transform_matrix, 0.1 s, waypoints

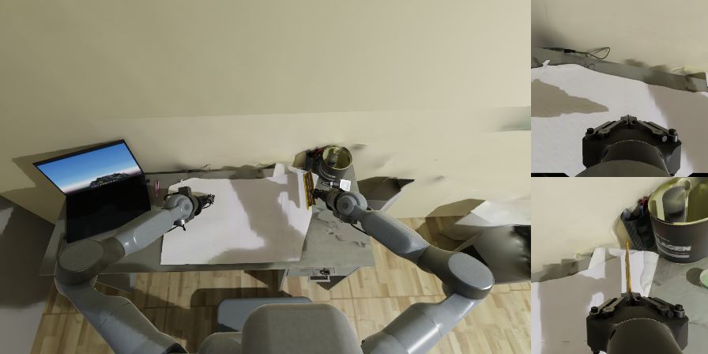R 628 -205 97, 57 28 -77, 1 -94 -34, 5. L 637 228 38, 57 -27 -78, 1 -94 33, 0. Camera 77 9 1194, 49 -1 -87, -1 -100 0
right matrix: 0.821 0.010 0.571 0.628 -0.185 -0.941 0.283 -0.205 0.540 -0.338 -0.771 0.097; gripper: 0.005
left matrix: 0.823 0.010 0.568 0.637 0.198 -0.943 -0.269 0.228 0.533 0.334 -0.778 0.038; gripper: 0.000

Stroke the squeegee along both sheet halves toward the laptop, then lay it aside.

right matrix: 0.666 0.555 0.498 0.577 0.344 -0.822 0.454 -0.123 0.661 -0.131 -0.739 0.112; gripper: 0.000
left matrix: 0.673 -0.542 0.503 0.579 -0.335 -0.830 -0.445 0.177 0.659 0.131 -0.741 0.094; gripper: 0.034
